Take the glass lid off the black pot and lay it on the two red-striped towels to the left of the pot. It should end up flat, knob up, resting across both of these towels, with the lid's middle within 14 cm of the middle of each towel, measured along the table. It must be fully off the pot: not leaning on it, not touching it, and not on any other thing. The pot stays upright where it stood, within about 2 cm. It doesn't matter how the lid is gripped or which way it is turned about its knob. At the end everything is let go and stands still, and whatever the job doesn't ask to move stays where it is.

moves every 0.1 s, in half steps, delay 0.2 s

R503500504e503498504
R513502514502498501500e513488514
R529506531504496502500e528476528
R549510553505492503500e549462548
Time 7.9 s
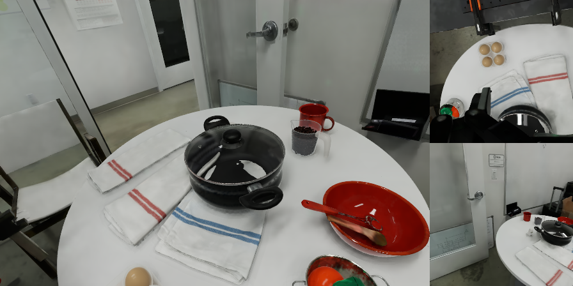C533 R420470314503598479445519581088e343393235

R570516573508490506500e571448571
R591524589509488509500e595440595
R613536600508488511500e619436614
R633554608510488512500e639442632
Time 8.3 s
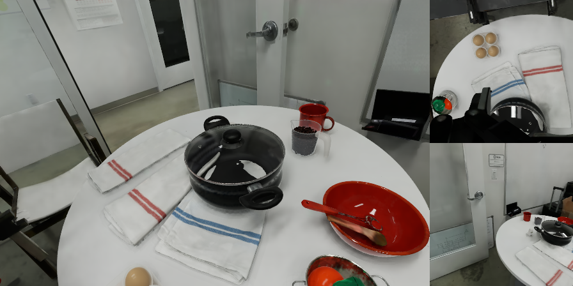C533 R426473322504599484442515580088e350389240

R649572612510488512500e656452645
R663592611510488512500e673468652
R672614606509488509500e683488655
R677632597510490507500e689510651
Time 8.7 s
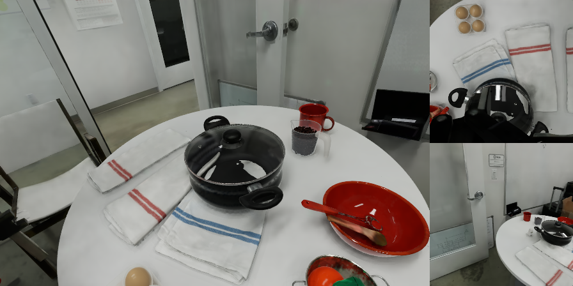C533 R444482337501600491437508577088e367383256

R678650587508490506500e690534645
R674664573507490504500e688554637
R665674560506492501500e678574625
R652678546505492498500e666588610
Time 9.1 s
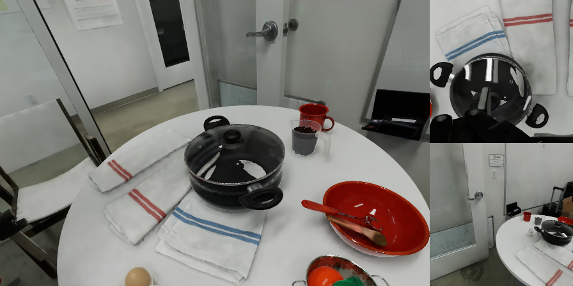C533 R467502348498600496434501575088e391384275

R640676530504492497500e652596593
R626666519504492497500e634600577
R610648510504492497500e614596562
R592626505503492495500e592586548
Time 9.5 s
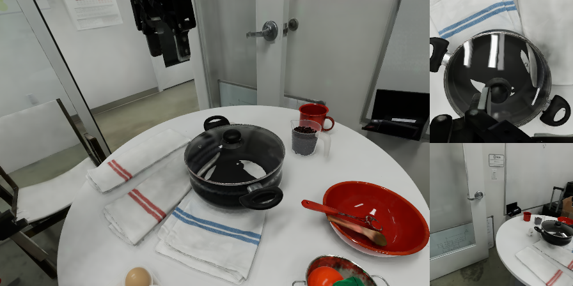C533 R485529352498600498433500574088e412395289

R573598502503494495500e570572534
R554564504503494495500e547550522
R538532504502496496500e527530512
R529508506
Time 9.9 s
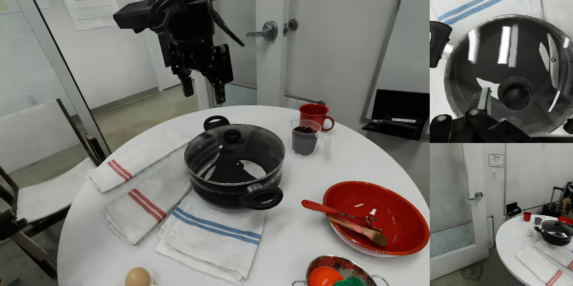C533 R494547352498600499431499573088e424405296

R522496505
R519492503
R518494500
R514496498
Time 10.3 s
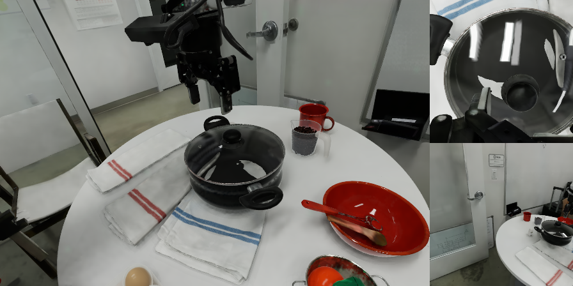C533 R496548353499600500431500572088e426408297

R509500496
R504502497
hold
hold
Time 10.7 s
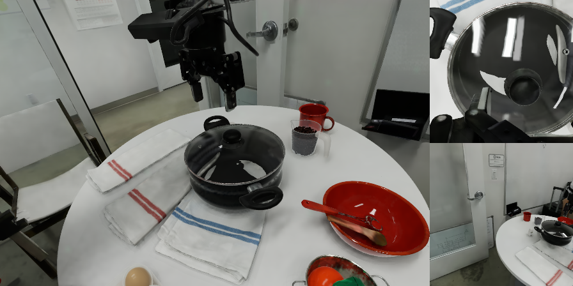C533 R498547352500600500430500572088e426408297

R513526514
R526548527
R528554528
R531570532
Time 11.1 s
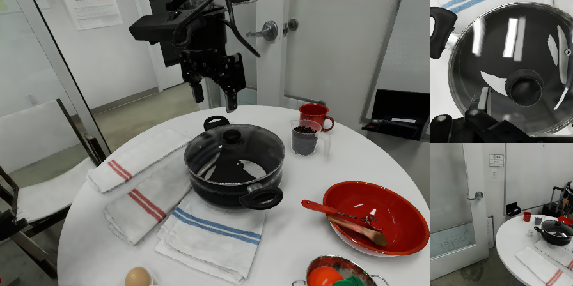C533 R499549353500600500430500572088e428410298

R528572533
R526570532
R520550526
R515542524
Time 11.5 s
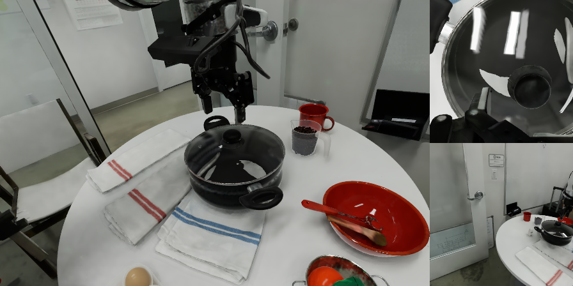C533 R502559356499600500430500571088e432417301

R509534521
R507532517
R505528516
R503526515
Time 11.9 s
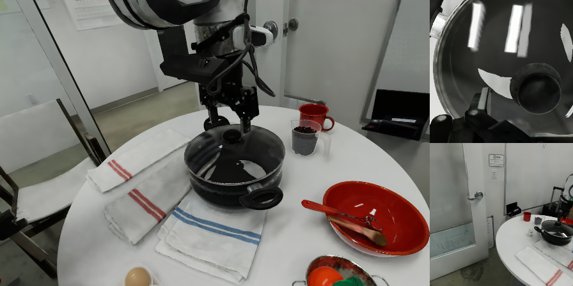C533 R504565357499600500430499571088e435423303

R502522513
R502520513
R502520513
R502518513
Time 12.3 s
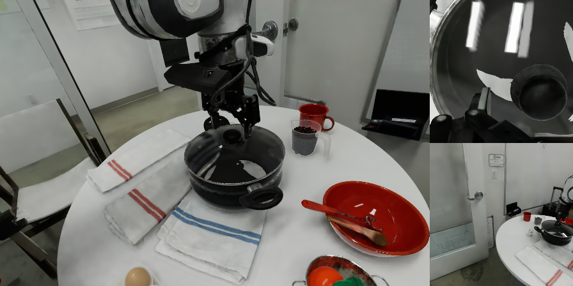C533 R505569358499600500430499571088e436426304

R501512512
R501508512
R499502511
R499500511
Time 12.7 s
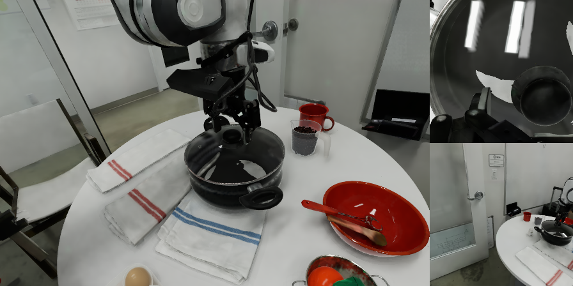C533 R505571358499600500430499571088e437428304

R497498510
R498500508
R498500508
hold
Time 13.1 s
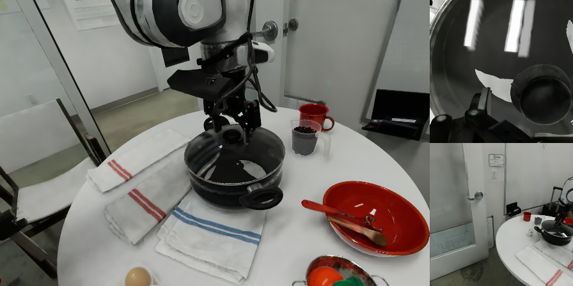C533 R505571359499600500430499571088e437428305

hold
hold
R502500496
hold
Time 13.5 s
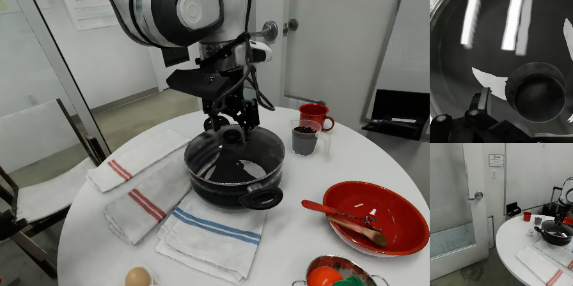C533 R505571360500600500430500571088e437428305

hold
hold
hold
R500500500500500500460
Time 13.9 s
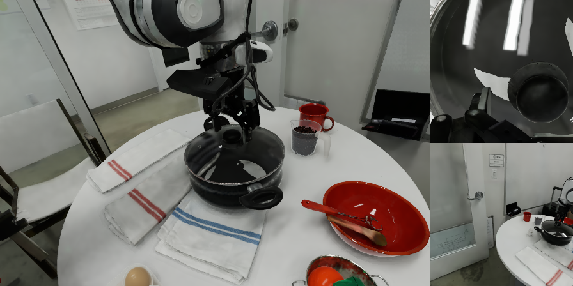C533 R505571359500600500430500572088e437428305

R500500500500498500460
R500500500500498500460
R500500500500498500460
R500500500500498500460
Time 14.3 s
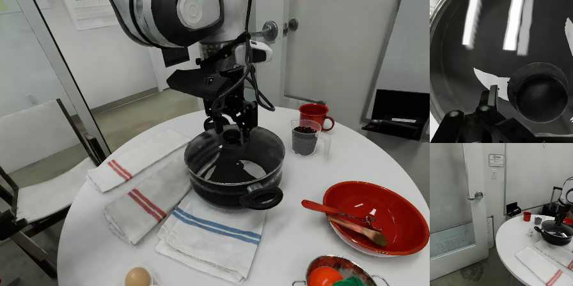C533 R505571359500600500430500572067e437428305

R500500500500500500460
R500500500500500500460
R501500498500500500460
R501474498500500500460
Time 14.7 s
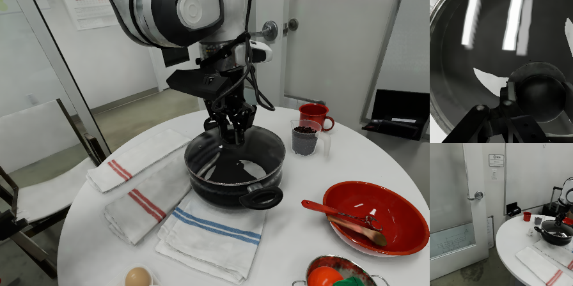C533 R505571360500600500430500572046e437428305

R501450498500500500460
R488414501
R476380503
R475386500
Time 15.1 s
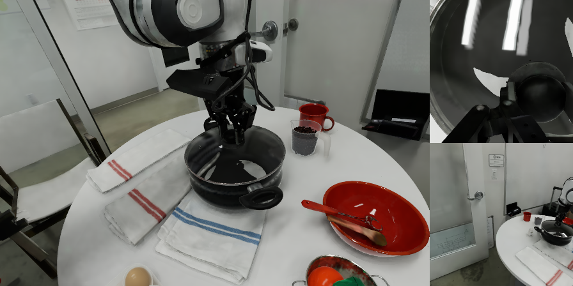C533 R505571360500600500430500572046e436427305

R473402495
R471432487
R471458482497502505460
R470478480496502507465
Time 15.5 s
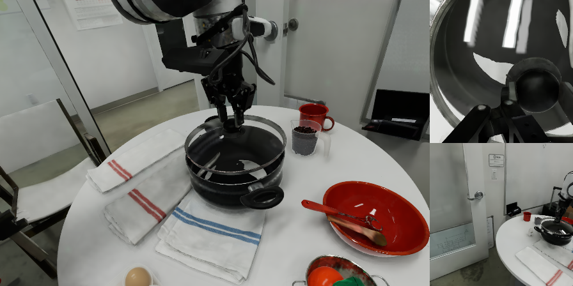C533 R506559363503600502429501571035e433421304

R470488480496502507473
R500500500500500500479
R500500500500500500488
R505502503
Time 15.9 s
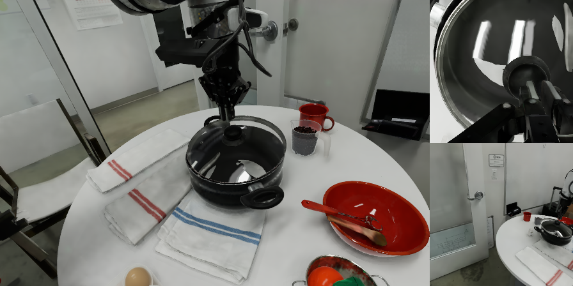C533 R503558361501600500430500571003e432419303

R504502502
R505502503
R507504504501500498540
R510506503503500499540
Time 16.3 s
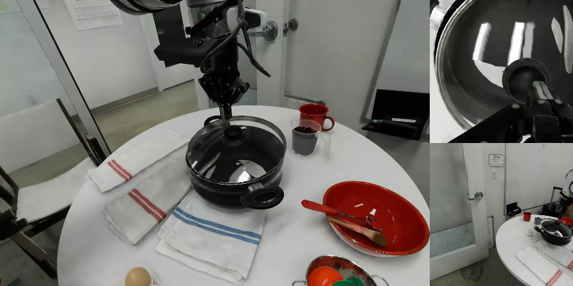C533 R503558360501600500430500571000e432418303

R513508505504500497540
R516510504504500497540
R518514505504500497540
R522516505506500497540
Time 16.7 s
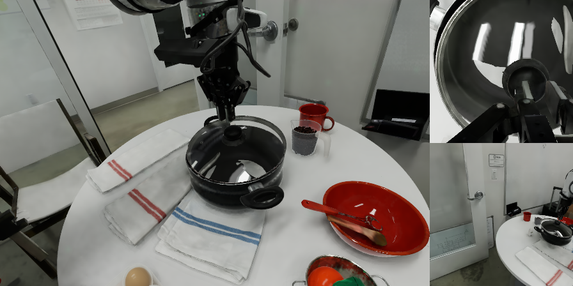C533 R503558360501600500430500571028e432418303

R523532508509500496540
R521546511513500493540
R519556515514500494534
R517554516514498494525
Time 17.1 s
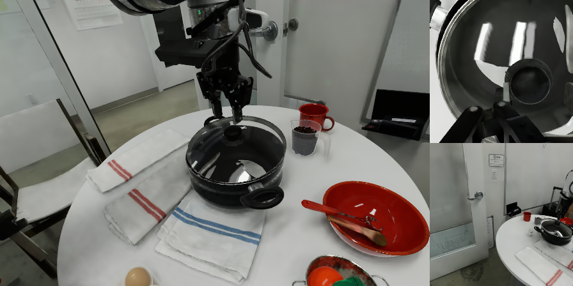C533 R504559360502600501430501572062e433419303

R516548517514498494517
R518540518512498495508
R516534517512498495500
R516530517512498495500
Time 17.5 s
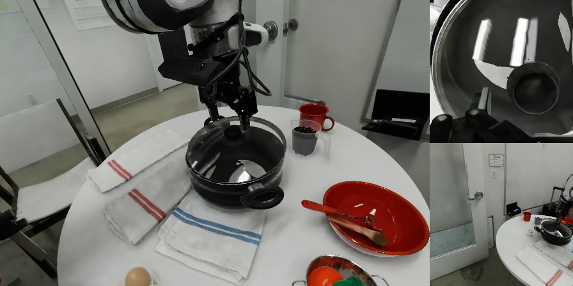C533 R504565360504600504431500572088e435422303

R516530517514498496500
R516530517514498496500
R515526515511498497500
R516522513508496497500
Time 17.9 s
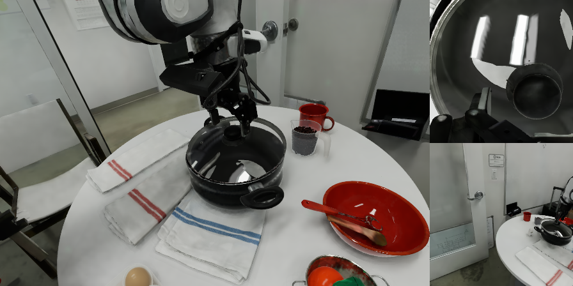C533 R505567361505600506431499572088e436424303

R513516514508496497500
R515512515508496497500
R515512515508496497500
R515512515508496497500
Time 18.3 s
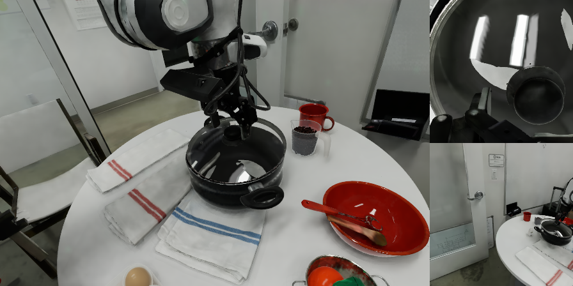C533 R505569361505600507431499572088e436425303

R514512512507498499500
R511510508
R510506507
R508502506
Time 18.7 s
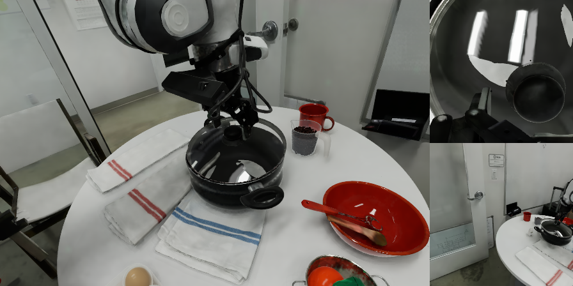C533 R506570361506599510430497571088e437426303

R503500506
hold
hold
hold
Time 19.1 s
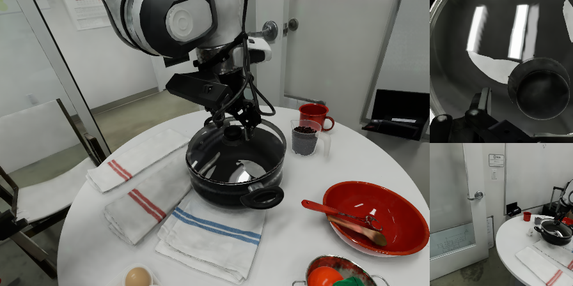C533 R507570363506599511430496571088e438427303

R497500496
R497500496
R497500496
R497500496
R497500496
R497500496
R497500496
R494500495498500499487
R493500492498500499487
R493500492498500499460
